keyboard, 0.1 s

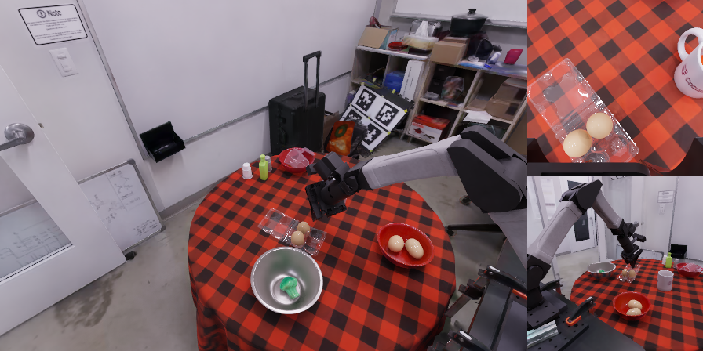R 153 636 566, -27 83 48, 93 9 37, 50. Camera 761, -3 63 78, 100 5 0

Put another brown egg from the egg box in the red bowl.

> a11 f1 w4
